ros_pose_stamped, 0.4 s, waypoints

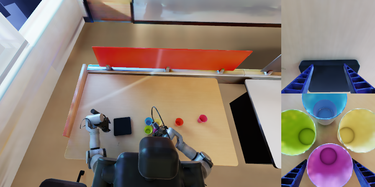R 308 -101 62, 34 24 -91, 64 -77 3, 93. L 337 341 55, 2 -17 -98, 99 15 0, 64. Camera 48 41 1337, 45 2 -89, 4 -100 0
right_pose: {position: {x: 0.3075, y: -0.1010, z: 0.0624}, orientation: {x: -0.918, y: -0.335, z: -0.205, w: 0.056}}
right_gripper: {position: 0.0931}
left_pose: {position: {x: 0.3366, y: 0.3410, z: 0.0547}, orientation: {x: 0.649, y: 0.755, z: -0.058, w: 0.065}}
left_gripper: {position: 0.0642}

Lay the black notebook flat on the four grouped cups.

right_pose: {position: {x: 0.3014, y: -0.1030, z: 0.0839}, orientation: {x: -0.917, y: -0.337, z: -0.205, w: 0.058}}
right_gripper: {position: 0.0936}
left_pose: {position: {x: 0.3366, y: 0.3409, z: 0.0547}, orientation: {x: 0.649, y: 0.756, z: -0.058, w: 0.064}}
left_gripper: {position: 0.0644}
